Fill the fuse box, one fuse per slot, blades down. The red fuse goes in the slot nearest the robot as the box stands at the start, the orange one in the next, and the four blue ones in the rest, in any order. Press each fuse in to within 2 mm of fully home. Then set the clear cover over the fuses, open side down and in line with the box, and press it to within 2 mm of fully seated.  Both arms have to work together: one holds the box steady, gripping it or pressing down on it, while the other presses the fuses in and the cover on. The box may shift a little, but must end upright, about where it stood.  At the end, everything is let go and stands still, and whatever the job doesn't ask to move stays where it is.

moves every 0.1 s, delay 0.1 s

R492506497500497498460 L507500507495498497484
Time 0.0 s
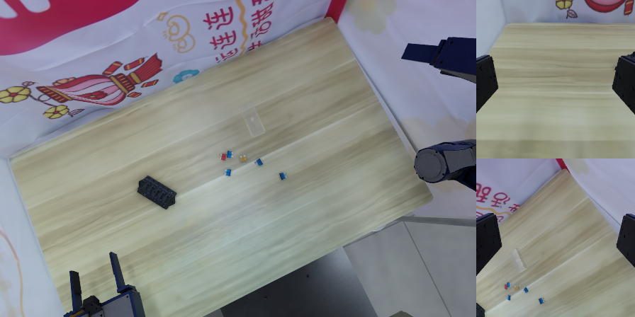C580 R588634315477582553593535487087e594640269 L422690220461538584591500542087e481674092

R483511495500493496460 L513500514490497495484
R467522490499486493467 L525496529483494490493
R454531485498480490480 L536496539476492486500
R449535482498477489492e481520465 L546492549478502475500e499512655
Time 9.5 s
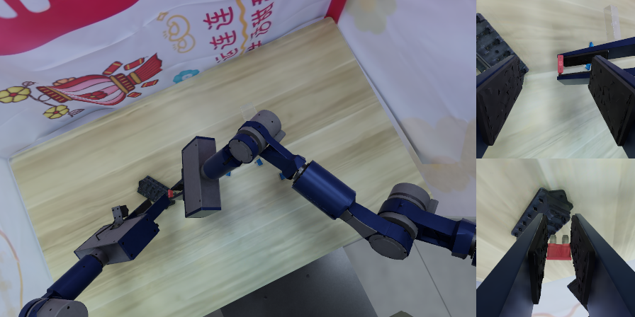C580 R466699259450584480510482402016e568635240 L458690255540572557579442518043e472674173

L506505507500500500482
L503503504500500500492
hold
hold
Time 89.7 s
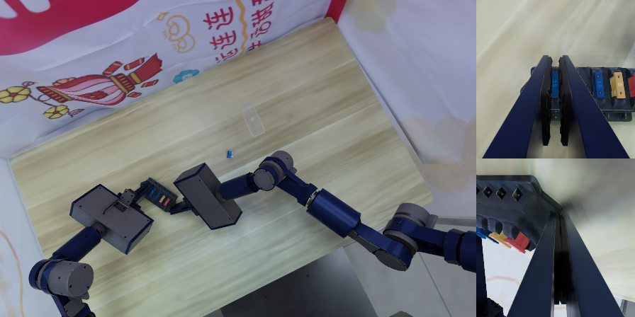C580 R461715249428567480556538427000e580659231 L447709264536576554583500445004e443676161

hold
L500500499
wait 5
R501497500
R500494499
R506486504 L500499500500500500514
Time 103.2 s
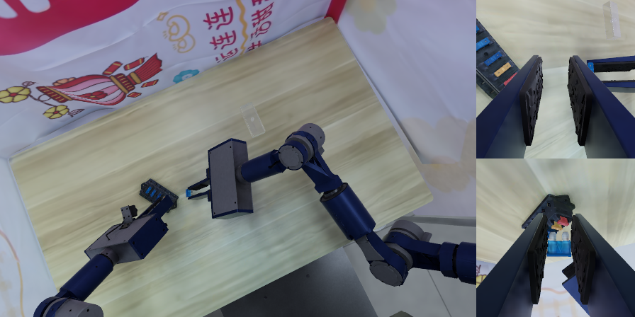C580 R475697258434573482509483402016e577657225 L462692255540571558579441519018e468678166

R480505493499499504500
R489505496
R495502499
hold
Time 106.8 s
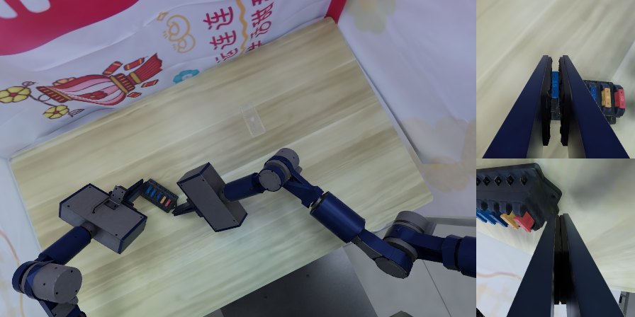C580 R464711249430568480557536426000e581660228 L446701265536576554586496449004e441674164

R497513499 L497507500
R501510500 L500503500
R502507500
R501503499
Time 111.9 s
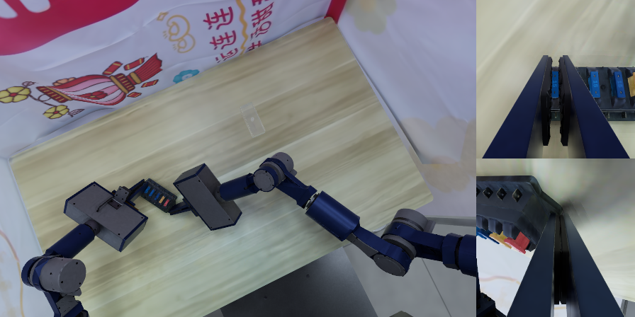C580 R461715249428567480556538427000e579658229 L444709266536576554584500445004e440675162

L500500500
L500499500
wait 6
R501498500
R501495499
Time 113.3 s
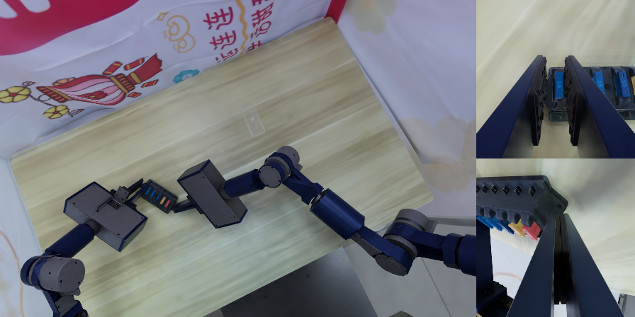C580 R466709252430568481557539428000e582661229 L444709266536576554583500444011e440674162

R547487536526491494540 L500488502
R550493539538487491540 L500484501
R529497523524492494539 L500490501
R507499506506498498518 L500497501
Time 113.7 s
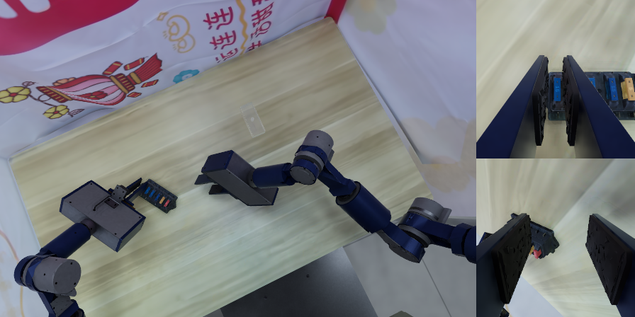C580 R484704266437578501569556454046e592667234 L444704266536577553583500445010e439673164

R500500500500500500506
hold
hold
R524497519520491492500 L500492500
R548495539541482483500 L500485500
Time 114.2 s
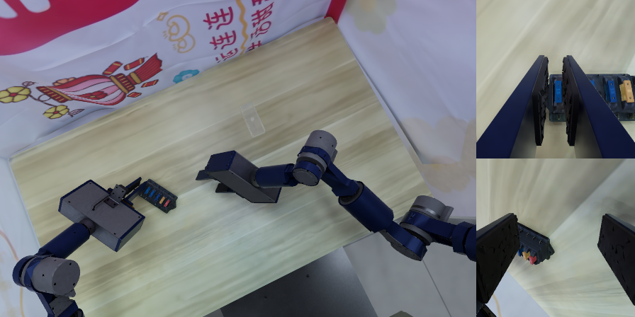C580 R487704268440580505573557462058e595668236 L444704266536577553583499444010e439673164

R555496546543479477500 L500485499495494498500
R553496543539480474500 L501489498489487496500
R549496542535481473500 L503490498481477494500
R547498541531482471500 L504490496475468492500
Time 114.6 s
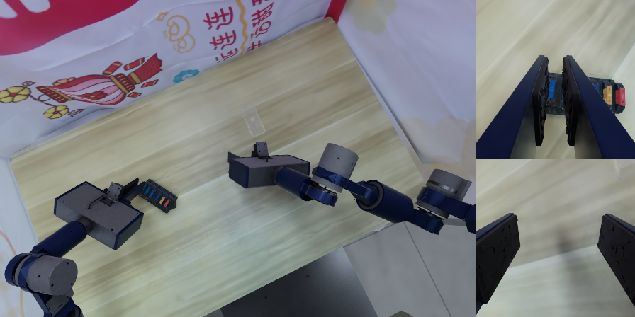C580 R509702285462584539592534517058e603666248 L444699265532582548590488459010e440670170

R531506534521488479500 L504489496475464494540
R516514527512493487500 L504489496475462496540
R505515517505497494500 L504489496477461498527
R499512510 L504488496478460500509
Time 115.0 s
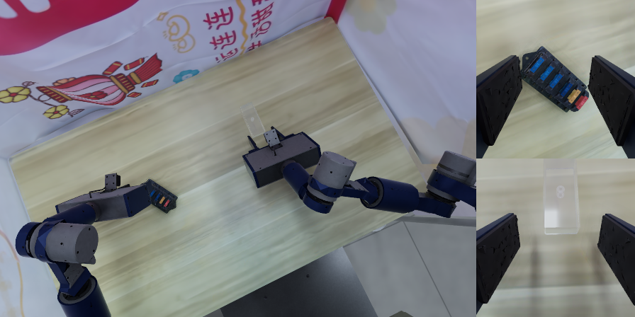C580 R520706298476579556593501537058e607663256 L445695263518594527595476521052e449662186

R499507503 L505488496480460503500
L505488496482460506500
L504491497487470505500
L502493498492480504500
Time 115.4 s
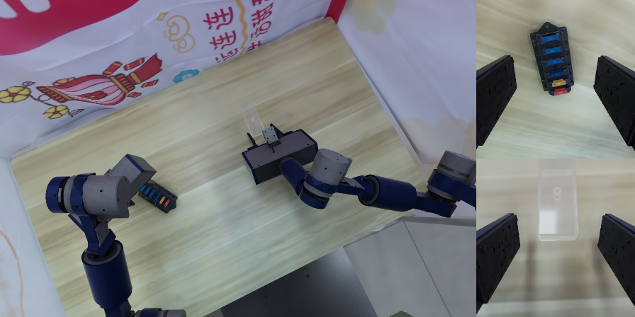C580 R520708300477579557593500538058e607663256 L447691261504600505566494575058e458651198

L501497499496490502500
hold
hold
hold
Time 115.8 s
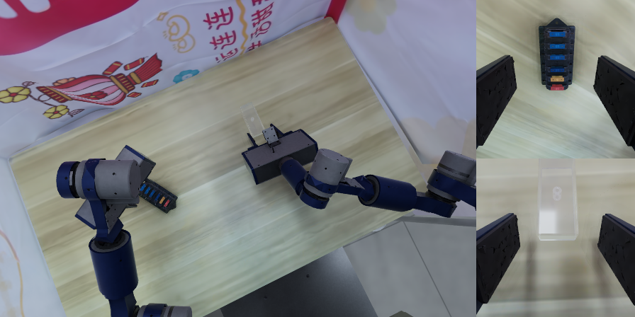C580 R520708299477579557593500538058e607663256 L447690260500600500555500583058e461648201

hold
R498504503
R497508505
R497512506
R496514507
R496511505
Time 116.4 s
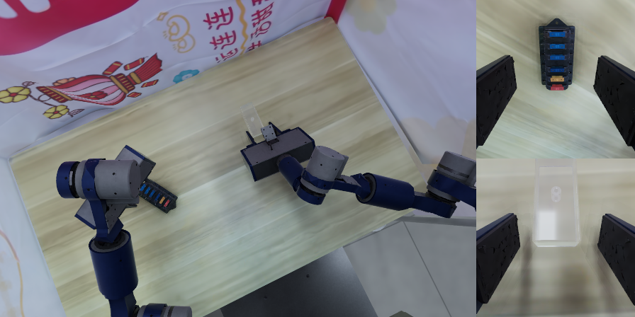C580 R519712302477579557593500538058e607663255 L447690260500600500555500583058e461648201

R497506504
R499502502500499500494
R500501500500499500494
hold
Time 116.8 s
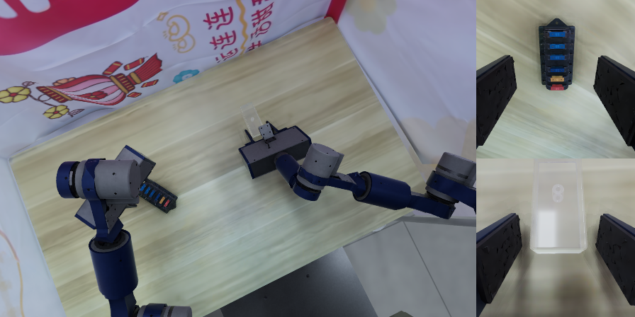C580 R518714303477579557592500538054e607663255 L447690260500600500555500583058e461648201

hold
hold
hold
R500500500500500500475
R500500500500500500475
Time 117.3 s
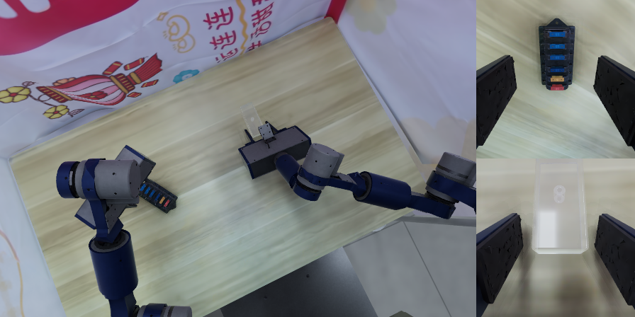C580 R518714303476579557592500538046e607663255 L447690260500600500555500583058e461648201

R500500500500500500490
R500500500500500500491
R500500500500500500491
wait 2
R500495500
R500491500
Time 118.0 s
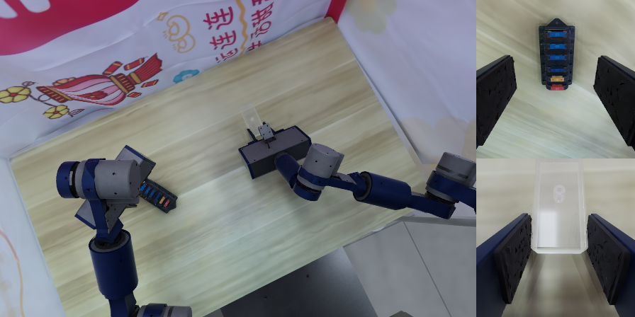C580 R518714303476579557592500538038e607663255 L447690260500600500555500583058e461648201

R494484496500496499490
R489479493499492499490
R476481483497482498490
R464485474496474497490
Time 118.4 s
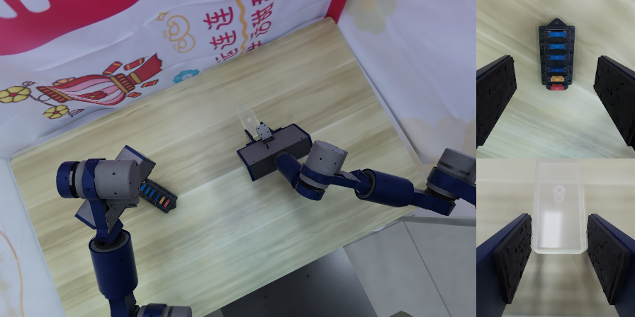C580 R514708300472580553588499548038e605660257 L447690260500600500555500583058e461648201

R456486469496470498490 L506500504500492500500
R453488466496467498490 L511500508500484500500
R451488464498464501490 L522499516500472500500
R449487462499463503490 L530500521500461500500
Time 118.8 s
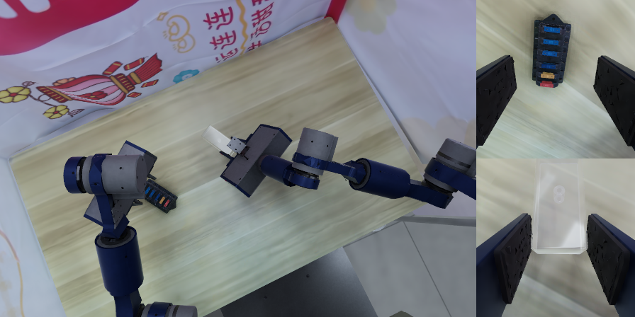C580 R496703287455584531555499583038e600654260 L450690263500600500538500592058e465646202

R451489465500466504490 L526499518500469500500
R453488467501468506490 L518499512500480500500
R460491475501477505490 L508499506500491500500
R466494483500485504490 L502499501
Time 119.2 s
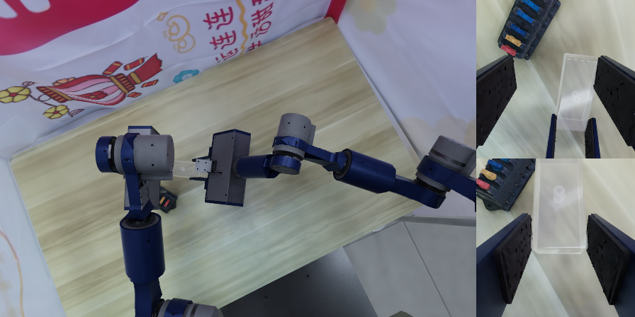C580 R476699272441581506509499600038e592648260 L460690269501600500500500600058e473640205

R477496491500492502490
R487498497
R494499499
hold
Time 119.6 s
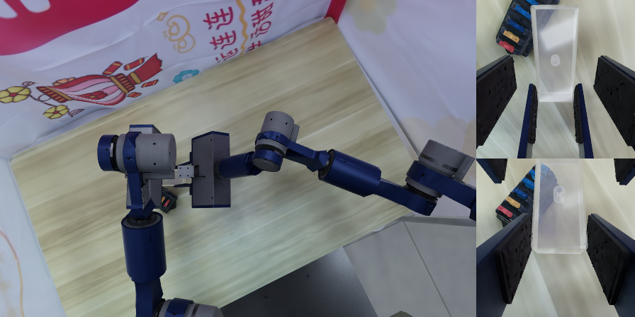C580 R467698269439579499498500600038e586643257 L460690269501600500499500600058e473639205

hold
hold
L500506500
L500511500501499500500
L499516500
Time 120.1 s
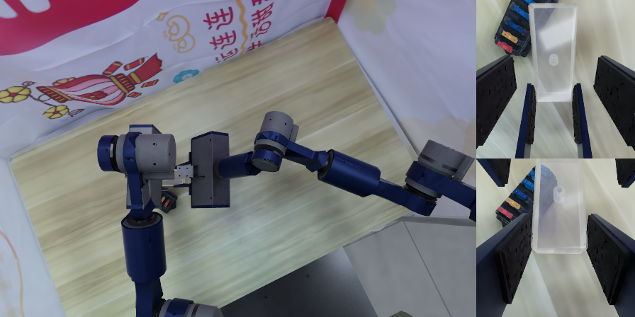C580 R467698269439579499498500600038e585643257 L460691269501600500499500600058e473640205

L499520500
L499518499
L499515499499499500500
L500508500
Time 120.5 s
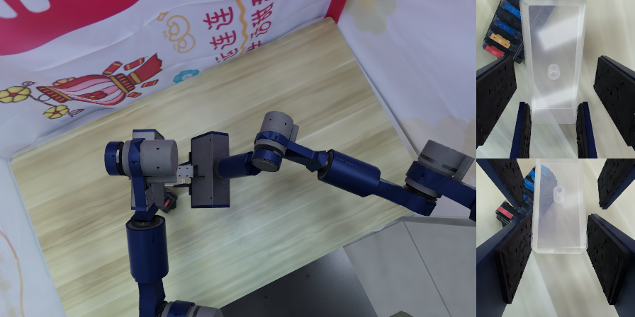C580 R467698269439579499498500600038e585643257 L459698269501600501498499600058e473643203

hold
hold
hold
L500500500500500500471
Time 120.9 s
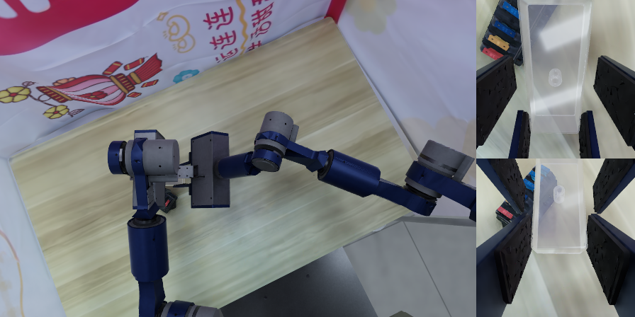C580 R467698269439579499498500600038e585643257 L459700269501600500498500600058e473644203

L500500500500500500471
L500500500500500500488
L500500500500500500491
L500500500500500500491
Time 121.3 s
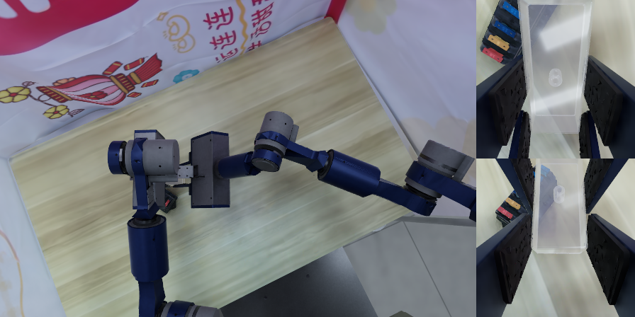C580 R467698269439579499498500600038e585643257 L459700269500600500498500600038e473644203

L500500500500500500491
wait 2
R500500500500500500519
R500500500500500500519
R500500500500500500508
hold
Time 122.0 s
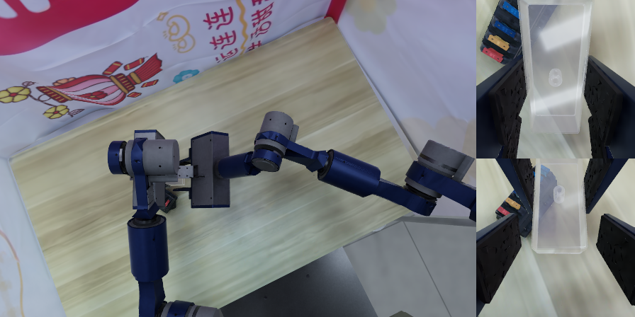C580 R467698269439579499498500600056e585643257 L459700269500600500498500600038e473644203

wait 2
R507501500
R513502500
R520512498502495501500 L496501495500508500490
R523519494505489502500 L492502490500516500490
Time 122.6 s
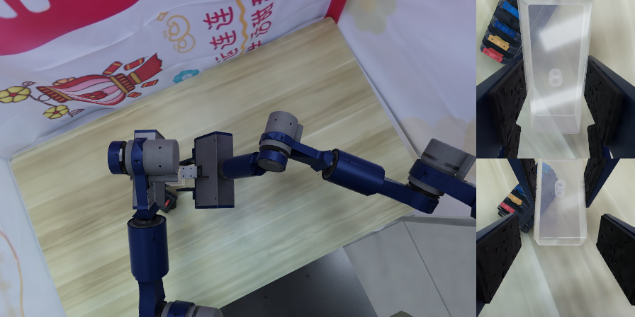C580 R470698269438578499496498600056e588646258 L459699269500600500500500600038e472645203

R507522478511477506460 L485504481500528500490
R490521464516466510460 L480505475500539500490
R480517456517465512466 L483510479500531500490
R475512455517468513479 L488513486500520500490
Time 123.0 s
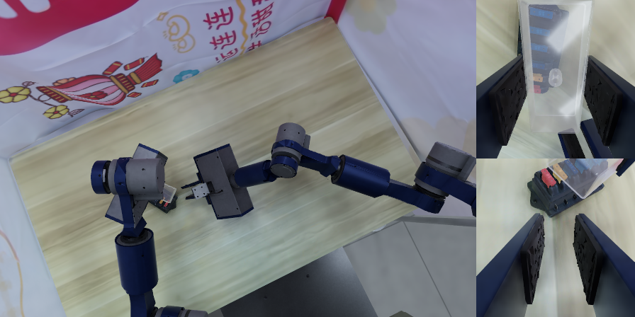C580 R471706258432573488460477588012e594652257 L453701262500600501543499590038e467652198

R477513472509482508500 L494511493500510500490
R480517490502495502500 L498508497
R488516497 L501504499
R496513497
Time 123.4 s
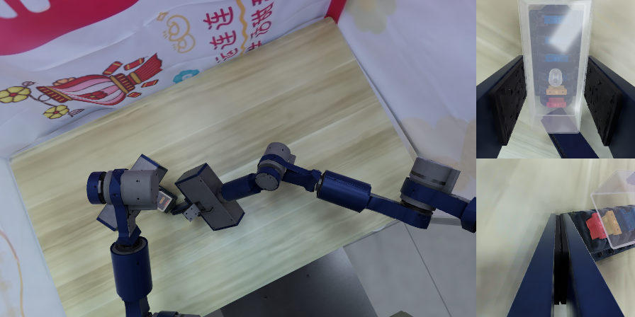C580 R462713249430568481443462573000e588653251 L450705259500600500555500584038e464656195

R501510500
R502507499
R501504499
R501502500
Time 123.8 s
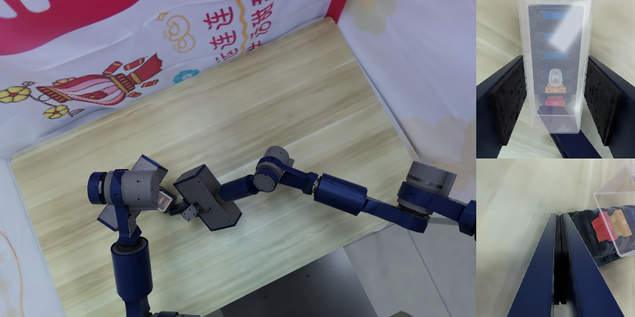C580 R461715248429567481444462573000e586653249 L450705258500600500555500584038e464656195

hold
R501502499
R501502499
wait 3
L499503500
L499506500
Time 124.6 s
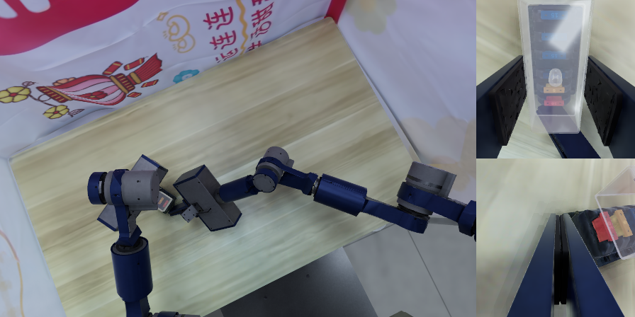C580 R461715248428567481444461573000e586653249 L450705259501600500555499584038e464656195

L499507500
L499507500
L499505500
L500502499
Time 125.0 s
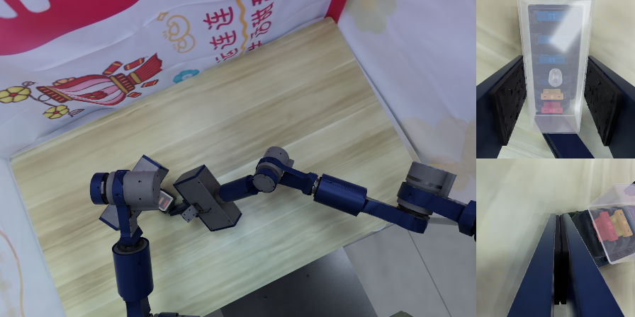C580 R461715248428567481444461573000e586653249 L450708259501600501555499584038e464657194

hold
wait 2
L499500499
L498501499
hold
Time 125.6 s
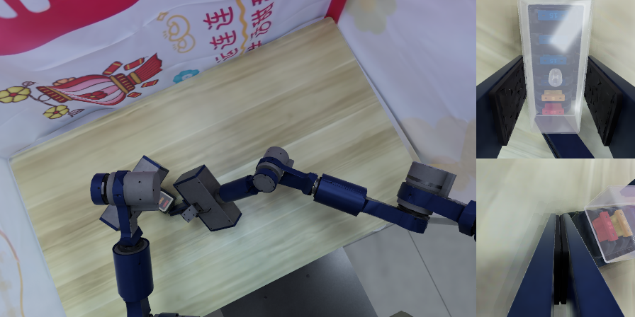C580 R461715248428567481444461573000e586653249 L450708259501600501555499584038e464657194

hold
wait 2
L501501499
L501503499
L500506500
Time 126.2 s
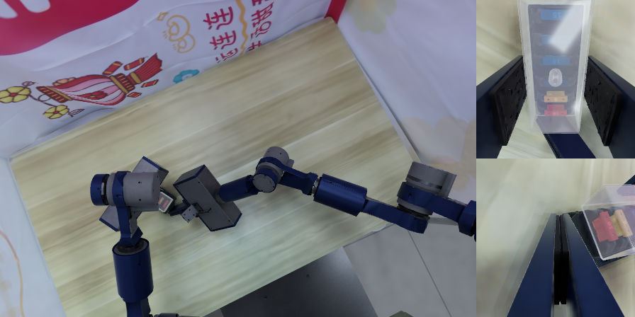C580 R461715248428567481444461573000e586653249 L450709258501600500555499584038e464658194

L500507500
L500507500
L500507500
L500504500
